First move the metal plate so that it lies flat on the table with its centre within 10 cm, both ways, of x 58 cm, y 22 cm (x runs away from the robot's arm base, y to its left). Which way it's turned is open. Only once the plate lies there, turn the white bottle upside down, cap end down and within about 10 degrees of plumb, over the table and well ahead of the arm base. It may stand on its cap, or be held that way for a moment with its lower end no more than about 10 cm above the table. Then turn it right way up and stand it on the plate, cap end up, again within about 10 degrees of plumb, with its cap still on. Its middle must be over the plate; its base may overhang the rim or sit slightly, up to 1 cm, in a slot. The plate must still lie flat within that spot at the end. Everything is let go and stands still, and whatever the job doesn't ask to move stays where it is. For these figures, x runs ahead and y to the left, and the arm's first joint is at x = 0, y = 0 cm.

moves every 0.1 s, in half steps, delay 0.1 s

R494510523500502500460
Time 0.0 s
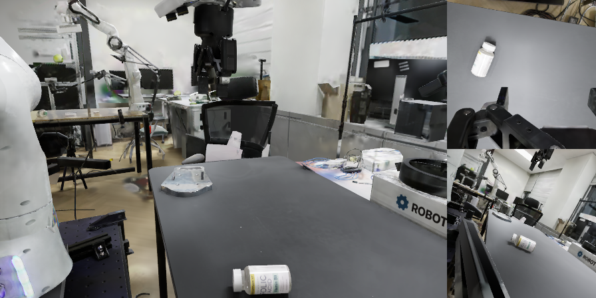C514 R496511398495600497455500589088e390425353

R489520545500502500460
R481540589501504498460
R474554627501508498462
R469568652503512497471
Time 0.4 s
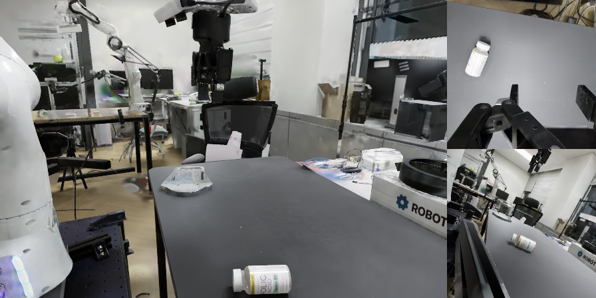C514 R494514404495600497455500589062e391424354

R466574663503514497480
R467576667503516497489
R469576666503516497500
R470574668504516499500
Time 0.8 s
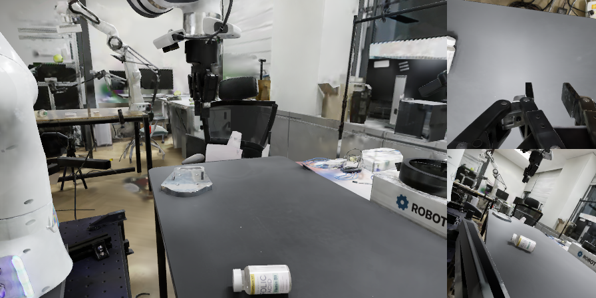C514 R488524428498600498459501591038e398422359

R473572671504518499500
R474570677504518499500
R476570681504518499500
R477570680504518499500
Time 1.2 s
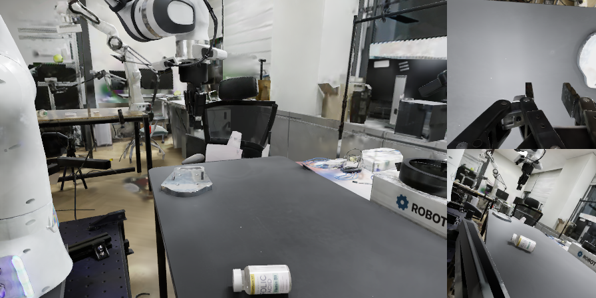C514 R481536454500600499466501594038e411422370

R479572680504518499500
R480574682504518499500
R480576684502518499500
R479578686502518499500
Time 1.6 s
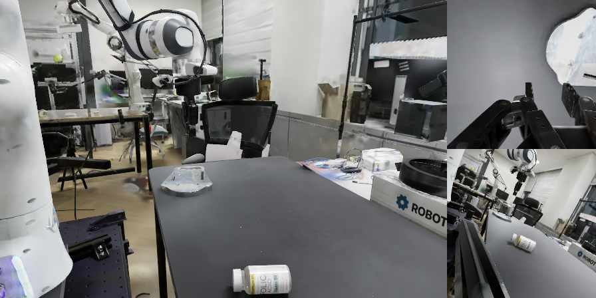C514 R475547477502600500472500596038e426425383

R479582686504518499500
R480584688504518499500
R481588685503518497500
R485590684501518498500
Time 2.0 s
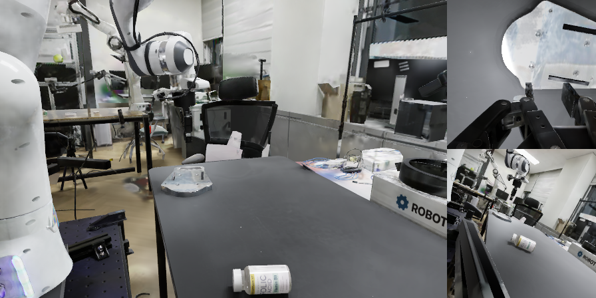C514 R469558502503600502479499598038e439435399

R484592682501518496500
R487594677499516496500
R488596673498516494500
R490590660496514495500
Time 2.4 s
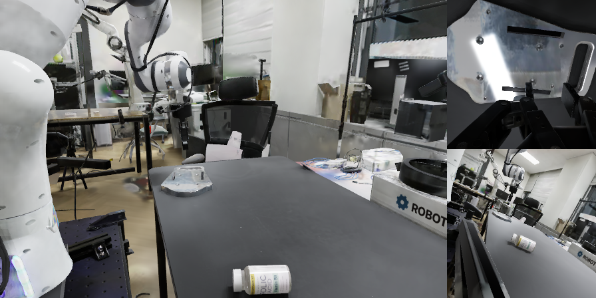C514 R464571526504600503485498599038e444452417

R494584646496514495500
R501566619498512494500
R509550598498510494500
R515528564498508494500
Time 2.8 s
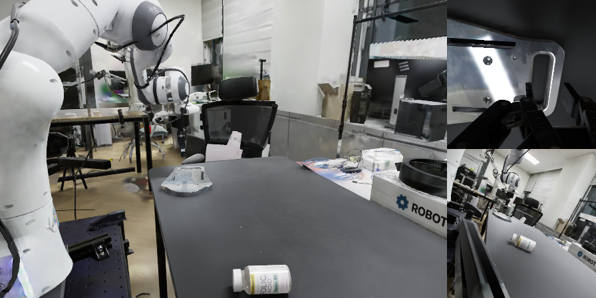C514 R460581541505600502488498599038e443468430

R519512540499506496500
R520500523499506496500
R518494511499504496500
R514492506497504497500
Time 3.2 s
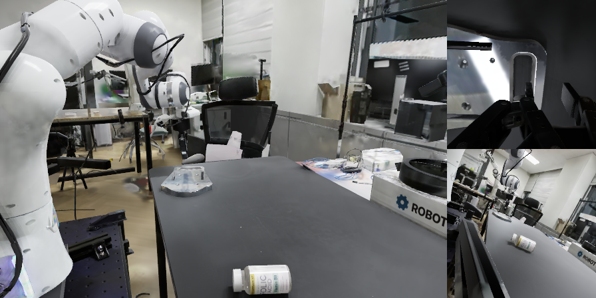C514 R461585547505600503490498599038e442476434

R511494503497502497500
R507496504
R505500503
hold
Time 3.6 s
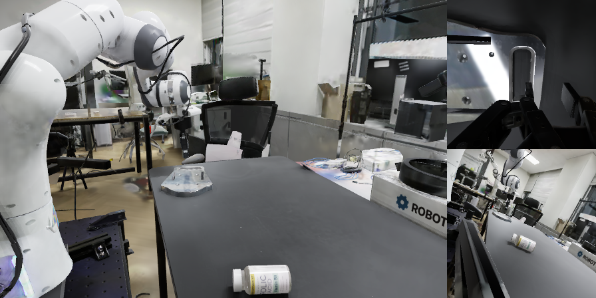C514 R462584548506600502490499600038e442477434

hold
hold
hold
hold
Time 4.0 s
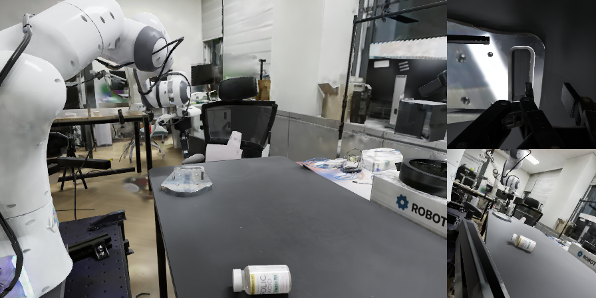C514 R462584548507600501491499600038e441478435

hold
R505510496
R513524494499502502500
R516540491
R517554493499504504500
R512554498
R507550504504502505500
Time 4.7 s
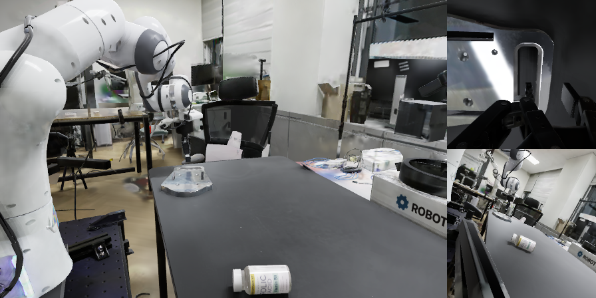C514 R465589546507600499492501600038e442480435

R503542510506500505500
R502536512506500505500
R502532512506500505500
R502530514505500503500
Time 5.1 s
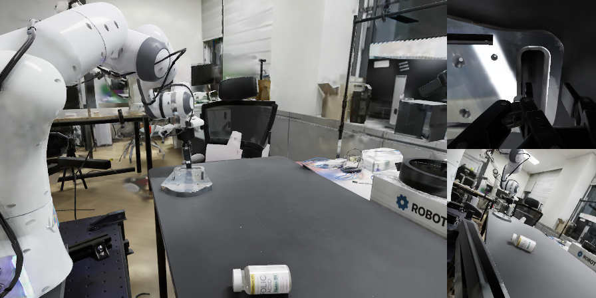C514 R465596545506600498493502600038e443485436

R502524514507500502500
R500520515507498502500
R500512513507498502500
R500506513505498503500
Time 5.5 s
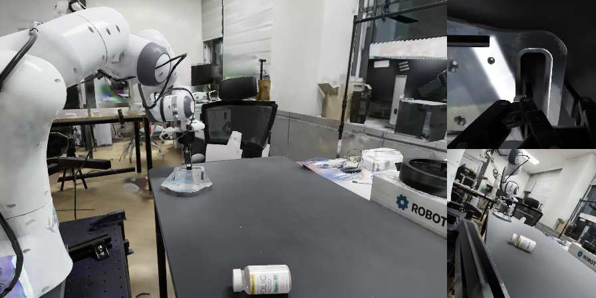C514 R465599545506600498493502600038e443487436

R500504513505498503462
R500502513505498503462
R498504509505498503464
R497504509505498503474
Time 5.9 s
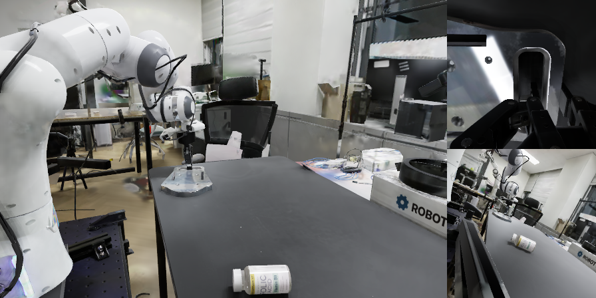C514 R466599547506600500493500600018e443487436

R496504501501498502481
R496504501501498502482
R498504501501498502481
R498504501
R498504501
R496504501
R498504501
R498488501
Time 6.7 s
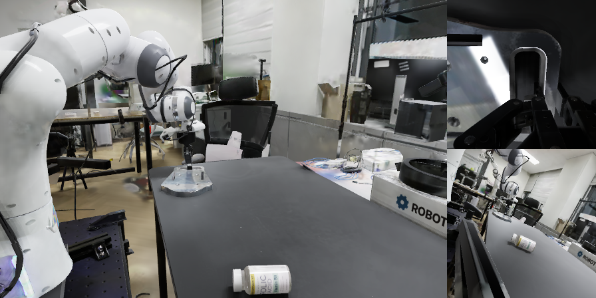C514 R466599547505600500493500600018e443488437

R498472501
R498472501
R498472501
R498472501
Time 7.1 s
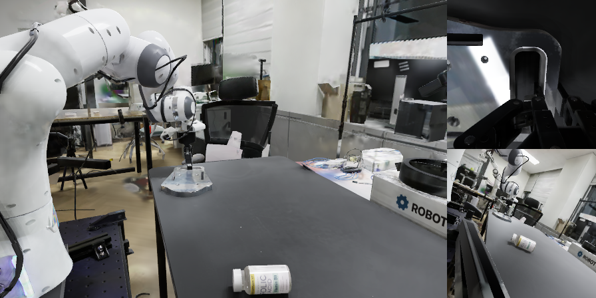C514 R466599547505600500493500600018e443488437

R498472501
R498472501
R498472501
R498474501
R499474498
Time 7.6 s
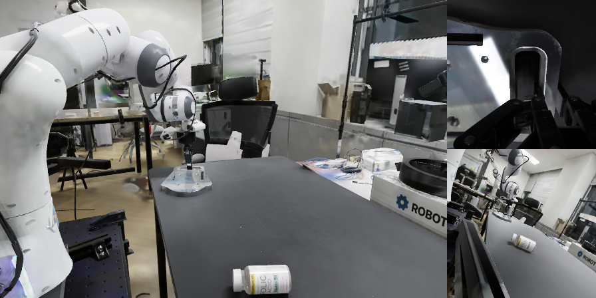C514 R466598547504600501492500600018e443487436

R499480496
R498488494
R500496494
R500502494
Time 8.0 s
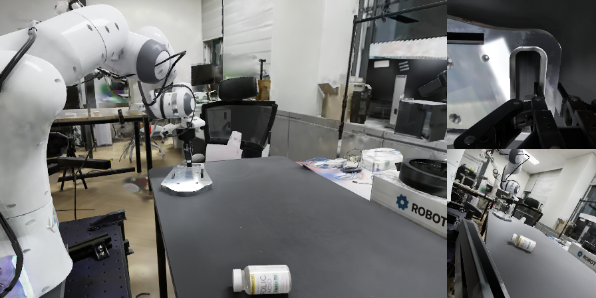C514 R465595547505600501492499600018e443485436

R500504494
R500504494
R500504494
R500504494
R500504494
R500504494
R501504496
R501504498
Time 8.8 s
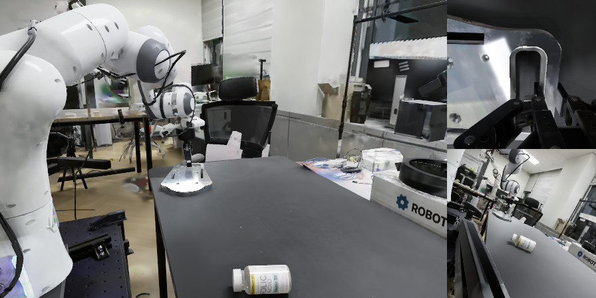C514 R465595547505600501492500600018e443485436

hold
hold
hold
hold
